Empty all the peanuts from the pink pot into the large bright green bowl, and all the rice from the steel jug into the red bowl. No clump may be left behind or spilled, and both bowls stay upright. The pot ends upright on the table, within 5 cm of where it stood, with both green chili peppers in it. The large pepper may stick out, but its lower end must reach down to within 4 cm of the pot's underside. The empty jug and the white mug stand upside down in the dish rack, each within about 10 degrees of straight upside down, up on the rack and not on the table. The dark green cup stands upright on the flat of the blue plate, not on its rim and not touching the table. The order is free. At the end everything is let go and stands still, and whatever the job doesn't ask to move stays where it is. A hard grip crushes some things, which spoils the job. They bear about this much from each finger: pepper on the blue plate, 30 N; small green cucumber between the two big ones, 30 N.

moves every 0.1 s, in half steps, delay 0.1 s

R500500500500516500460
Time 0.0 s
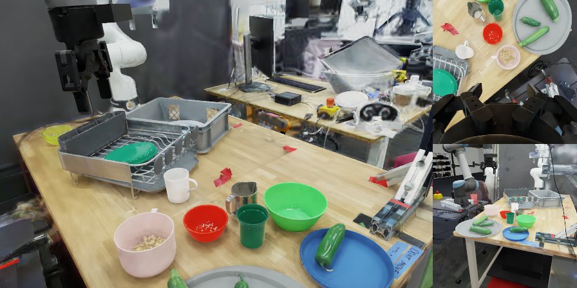C525 R445541378501600499495500400085

R500500500500532500460
R500500500502576500460
R500500500502614500490
R500500500502646500461
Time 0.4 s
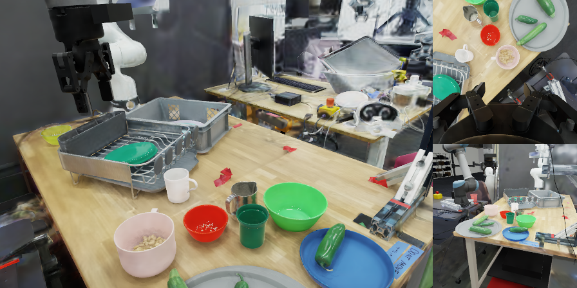C525 R445541378501600500481500402066

R500500500502668500477
R500502500502650500490
R498502500502626500490
R498502500502586500500
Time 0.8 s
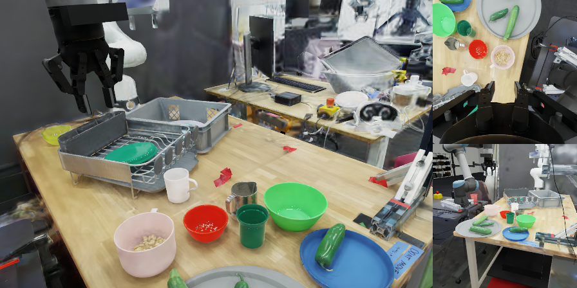C525 R445540378502600500428501431036

R498502500500554500500
R498502500500528500500
R498502500500514500500
R502506500498508502500
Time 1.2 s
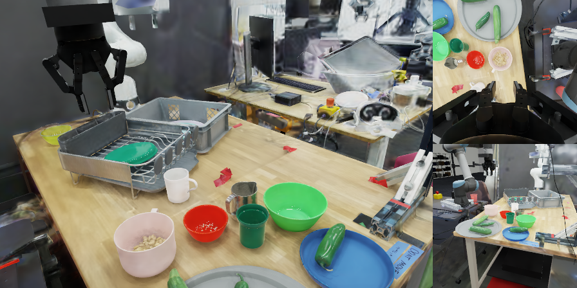C525 R445540378502600500411501454035

R508520502494510504500
R520540507488514507500
R533566514477522511500
R543592520469530512500
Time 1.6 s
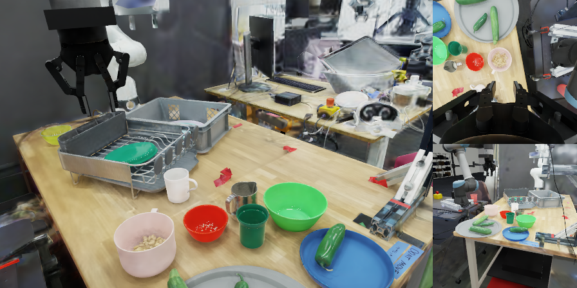C525 R446542378500600497409499458035

R551620529459536514500
R554644535451540511500
R554664543444542507500
R547680549438542499500
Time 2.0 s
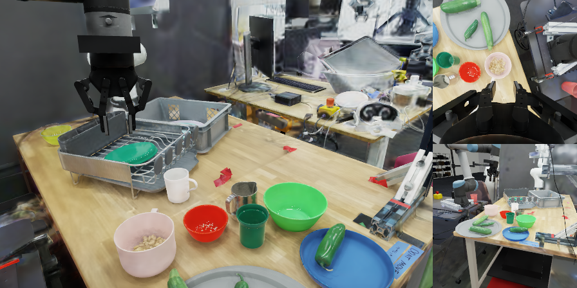C525 R452555381493598483404488473035

R539690552434540492500
R527694554435536484500
R517690551437530479500
R508680546441524475500
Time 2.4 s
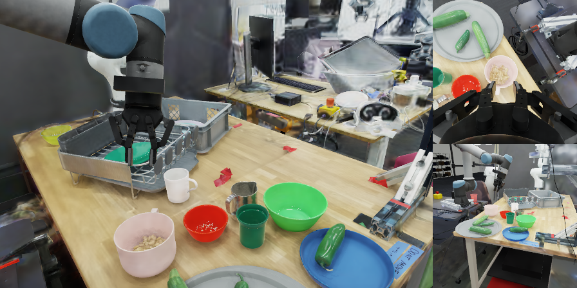C525 R457577387489591459401486494035

R500660540449518475500
R494634532459512478500
R493600522471508482500
R495566514481504489500
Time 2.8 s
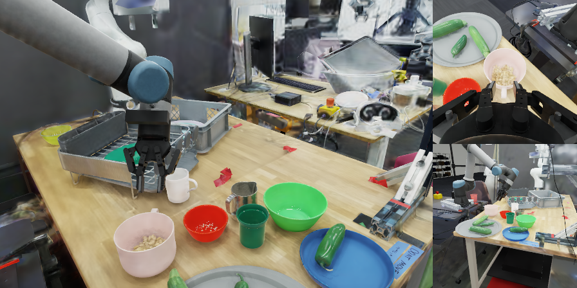C525 R458597392493580441400495505035

R496538508488502493500
R498520504494500496500
R500510502
R500506502
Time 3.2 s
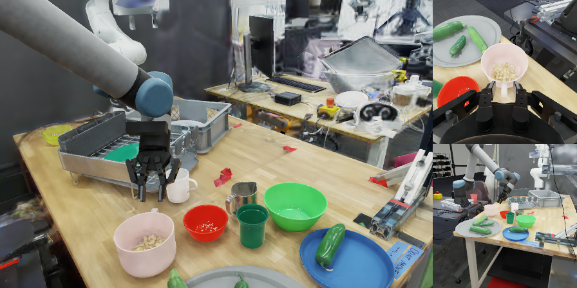C525 R457603393496577436400500507035

R500504500
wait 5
R498512498
R500522498
R500534498
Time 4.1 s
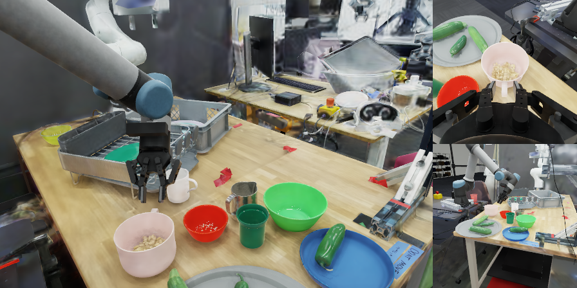C525 R457604393496577436400500506035

R500540498
R502544498
R502546498
R502546498
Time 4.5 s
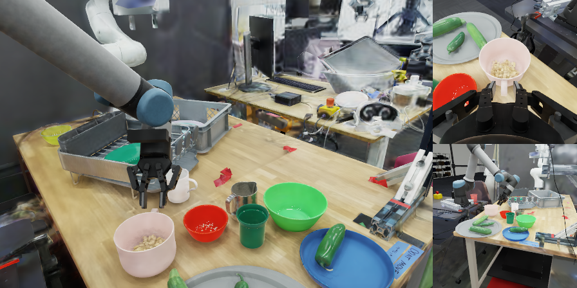C525 R457608393496577436400500506035

R502546498
R502542498
R502538498
R502530498
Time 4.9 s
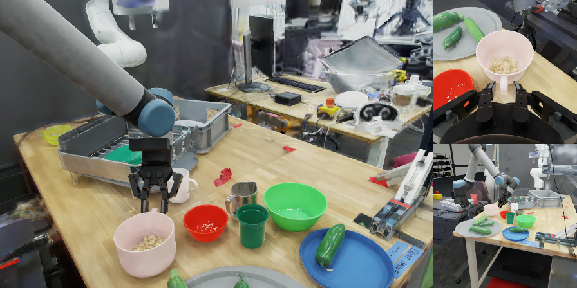C525 R457614393496577436400500506035

R502522498
R502514498
R502508498
R502504498500500500465
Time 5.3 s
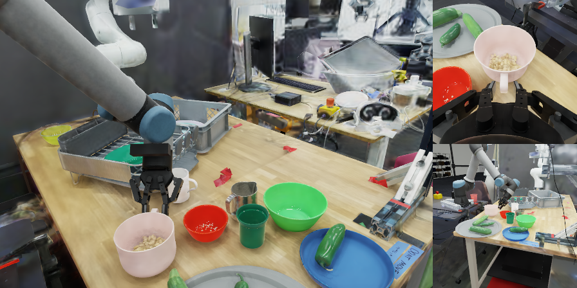C525 R457617393496577436400500506035

R500502498500500500465
R500502498500500500465
hold
R500500500500500500476
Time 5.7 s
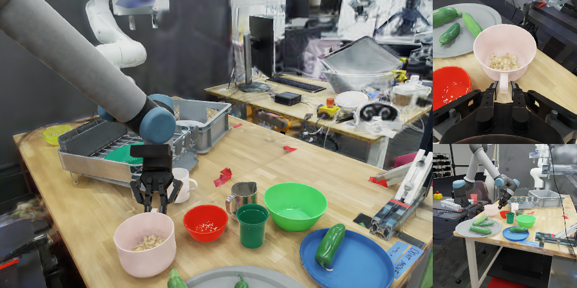C525 R457617393497577436400500506016

R500500500500500500492
R500498500500500500494
R500498500500500500494
R500492500500500500494
R500484500
R500474500
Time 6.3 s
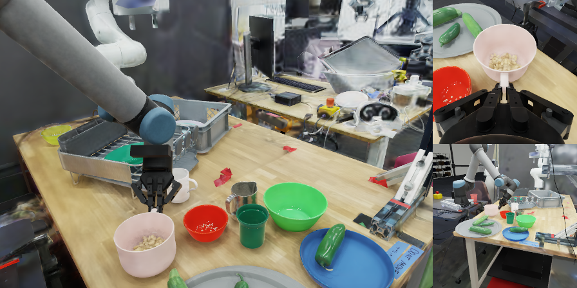C525 R457617393496577436400500506006

R502462500
R502454502504498500494
R504450504508498500494
R504448504516494501494
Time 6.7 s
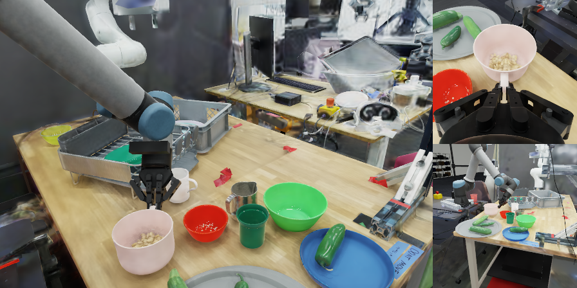C525 R457614392496577436400500505006

R504448504522492503494
R502448504526490503494
R502448504528490504494
R502448504530490504494
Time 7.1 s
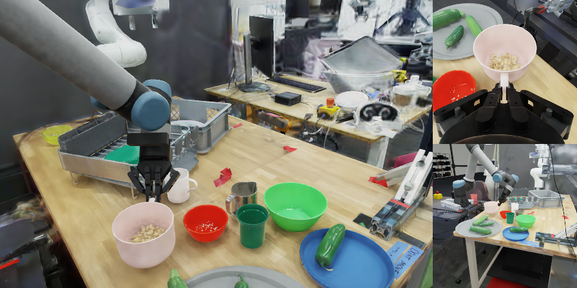C525 R457608393497581442400498502006

R502448504532490504494
R500448504532488504494
R500448506532488504494
R500450506532488504494
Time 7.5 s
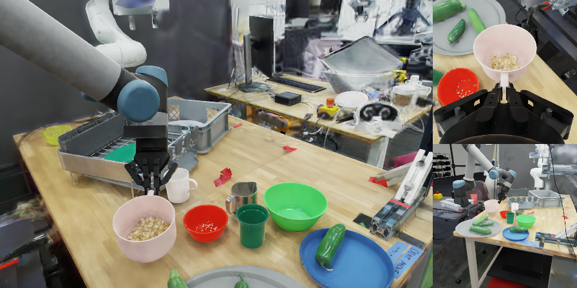C525 R457603393497588452400496498006

R500450506532488504494
R502450504532488504494
R502448504532488504494
R502448504532488504494
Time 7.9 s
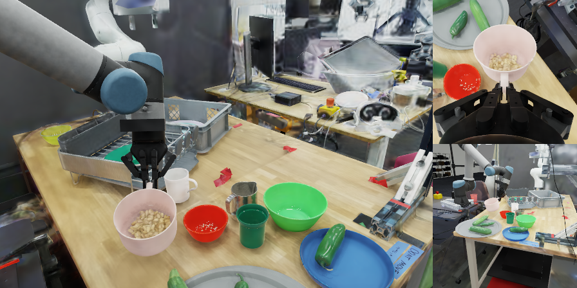C525 R457597393498593463400494492006

R500448504534488504494
R500448504534488504494
R500448504534488504494
R500448506532488504494
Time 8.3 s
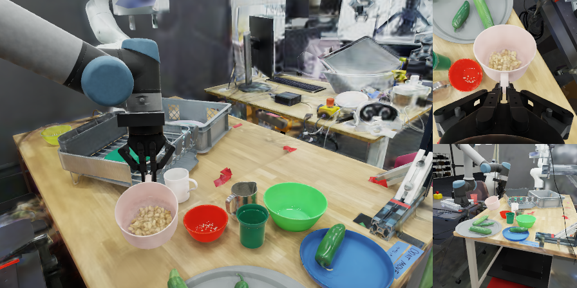C525 R457591393497597476401493486006

R500448506532488504494
R500448506532488504494
R500448504532488504494
R500456504528490502494
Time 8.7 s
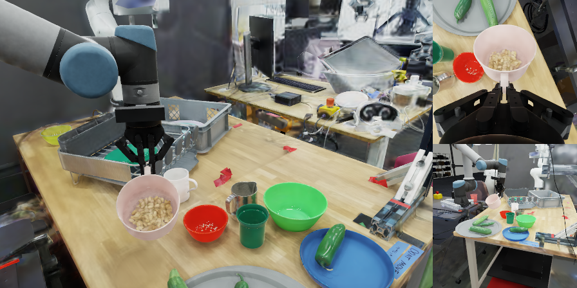C525 R458586394496599489402494481006

R500462502522492501494
R498472502516494501494
R498482502510496501494
R498488502
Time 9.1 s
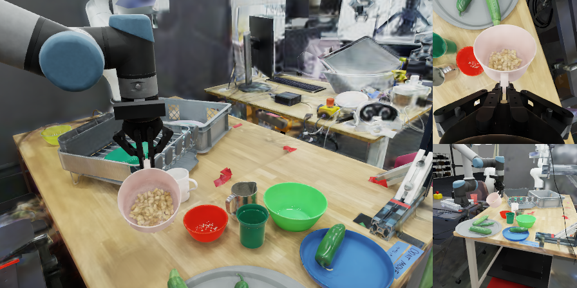C525 R458581394495600498403495477006

R498492502
R498494502
R498496502
hold
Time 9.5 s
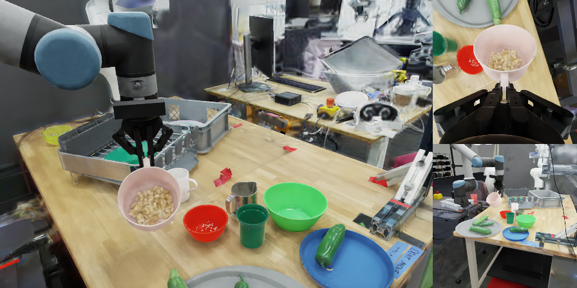C525 R458581394495600500403495476006

hold
hold
R508496504
R531488518502500500494
R566476538506498502494
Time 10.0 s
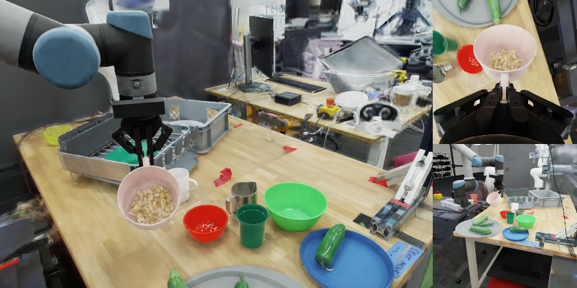C525 R458580395495600500403495476006

R607464560512496503494
R648454584516494505494
R685448602520492505494
R714448616524492505494
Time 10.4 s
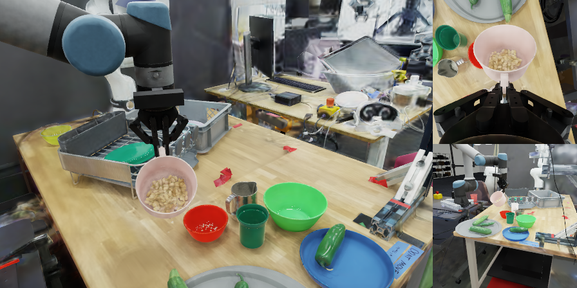C525 R468576401494600504403495474006

R734454625526490505494
R685468598520492503494
R689476598520492503494
R687486596520492503494
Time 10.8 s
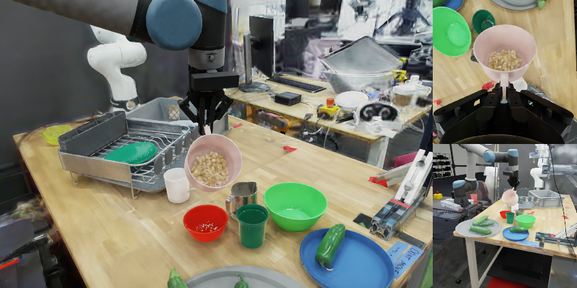C525 R493570414492599514405496470006

R695492599522492503494
R693500597524492503494
R676506586522492501494
R648512570518494501494
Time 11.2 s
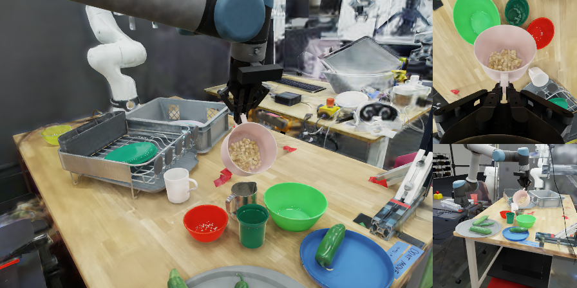C525 R515568426490597522406498467006

R609512552514496501494
R572512534508496500494
R543510518
R524508509
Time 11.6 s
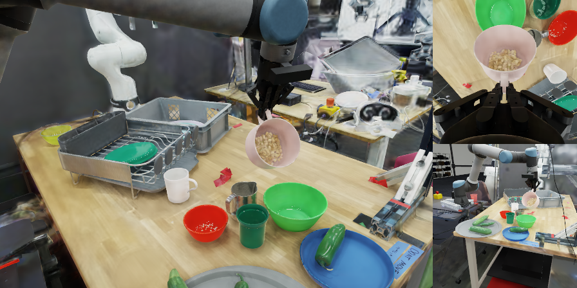C525 R529569433489595528406500465006

R514506505
R508506502
R506506502
R504506500
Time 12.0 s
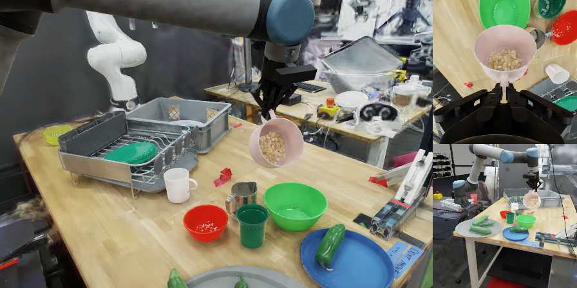C525 R531569434489595529407500464006

R502504500
hold
hold
hold
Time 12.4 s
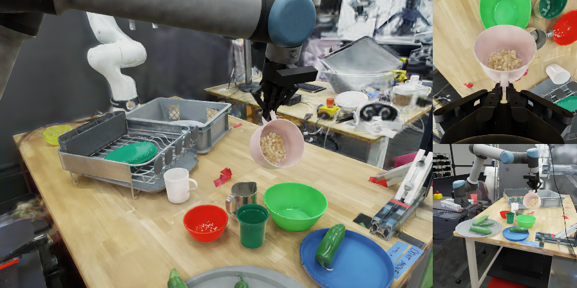C525 R532570434489595529407500464006

hold
R505502490510502505494
R507506480520502507494
R509510472528500509494
R512512467531500512494
R512510465533500512494
R512510463535500512494
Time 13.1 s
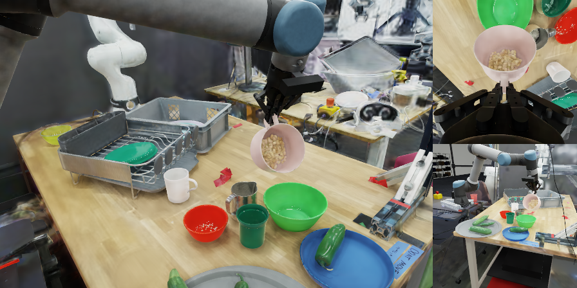C525 R533571431485591538407499464006

R512512463535500512494
R512514463533500514494
R512516463533500514494
R510520462531500514494
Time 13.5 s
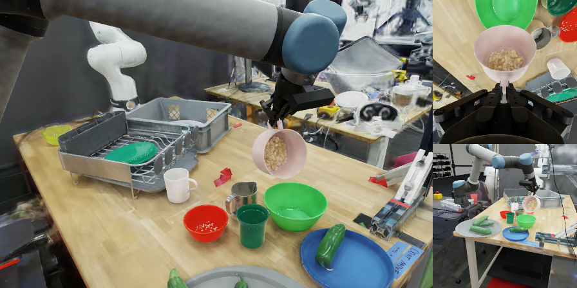C525 R535572427481584550407500464006

R510520460531500514494
R510520460531500514494
R510520460531500514494
R512518461531500514494
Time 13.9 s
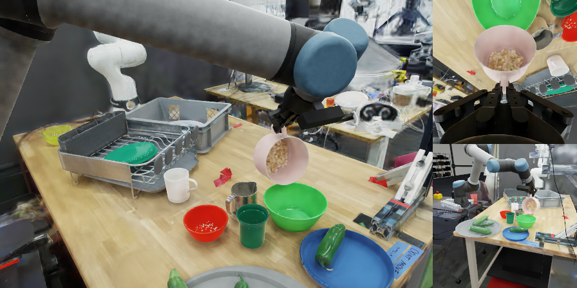C525 R537574422477576561407500464006

R512516461533500514494
R512512459533500514494
R514506459533500512494
R514502459533502512494
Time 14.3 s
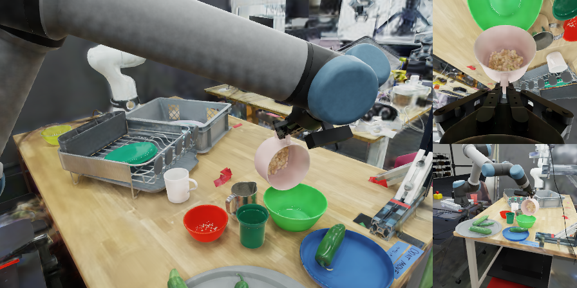C525 R538576417472566570407500464006

R516500459533502512494
R516500459533502514494
R516500459533500514494
R516500457533500514494
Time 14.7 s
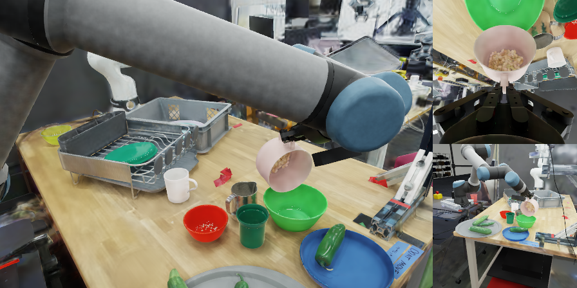C525 R540576412470554579407500464006

R516500457533500514494
R516502457533500512494
R516504459533500512494
R516504461531502512494
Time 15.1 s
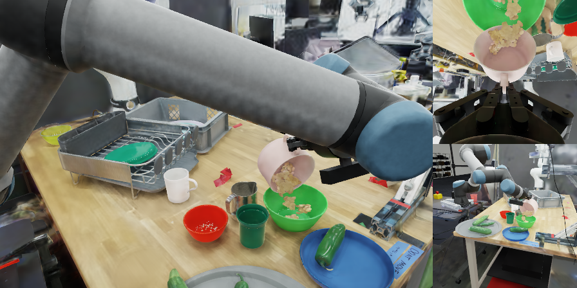C525 R542576407467541585407500464006

R514504469526502509494
R512504471524502509494
R511506473522500509494
R509506474522500509494
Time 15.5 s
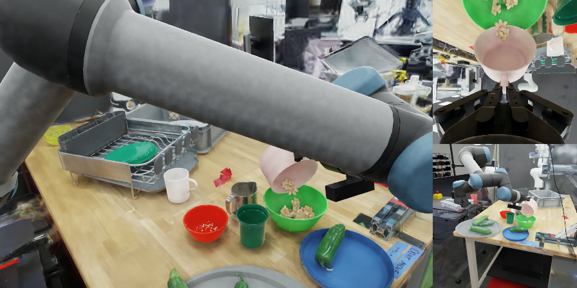C525 R544577403466529589407500464006

R509508474522500509494
R509508476520500507494
R509506478518500507494
R509506480516500507494
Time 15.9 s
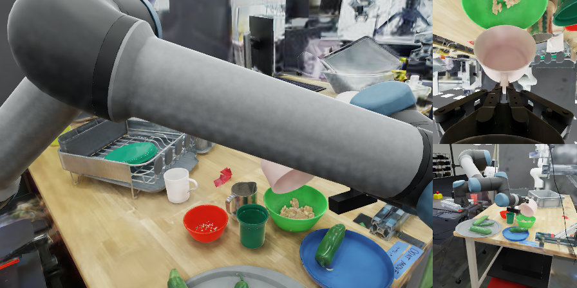C525 R545578400465520591407500464006

R507504486512500505494
R505504486512500505494
R505504488510500505494
R503504490510500505494
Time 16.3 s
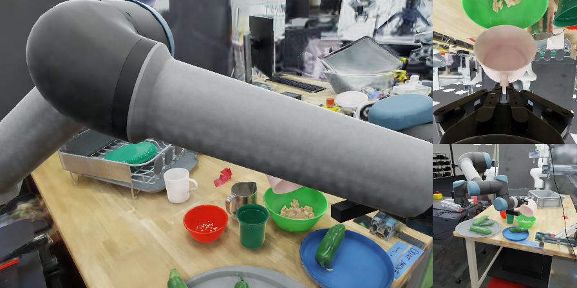C525 R546578398464514592407500464006

R502502492506500502494
R502502496
R500500498
R500498498
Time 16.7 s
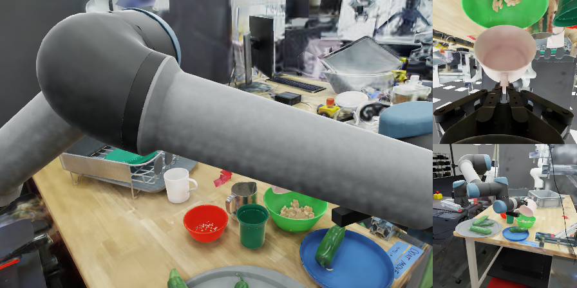C525 R546579397464511593407500464006

R500488500
R500478500
R500476500
R500474500
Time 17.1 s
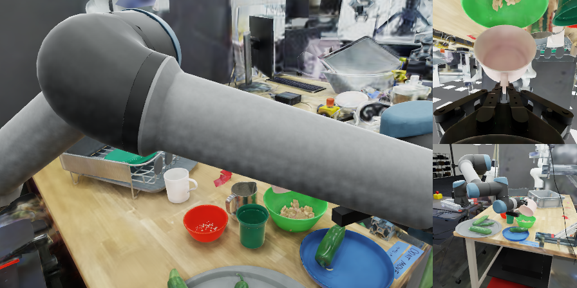C525 R546578396464511593407500464006

R500476500
R500480500
R500484500
R500488500
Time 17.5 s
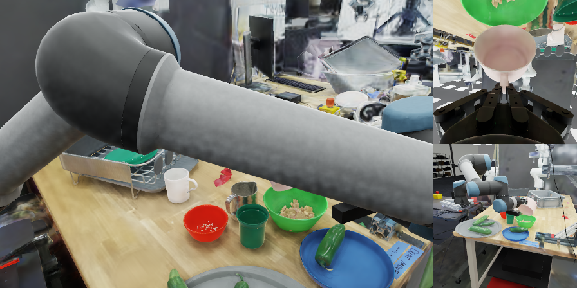C525 R546576396464510593407499464006

R500488500
R500490500
R500492500
R500496500
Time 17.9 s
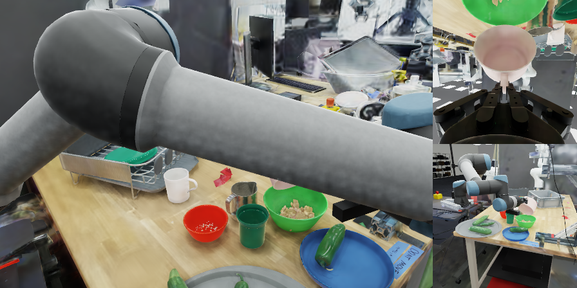C525 R546575396464510593407500464006

hold
hold
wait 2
R500502500495502516494
R500502500488504531494
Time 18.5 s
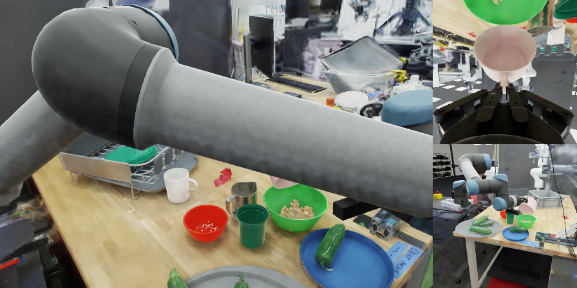C525 R546575396464511593407500464006

R500502500476508565494
R500502500465512594494
R500502500455514620494
R500504500449516633494
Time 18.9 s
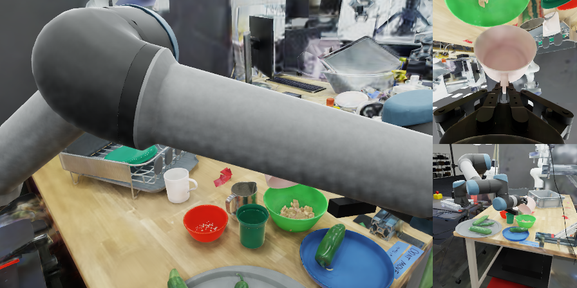C525 R546574396464511593408476468006

R500504500446516641494
R500504500444516645494
R498504500444516647494
R498504500444516647494
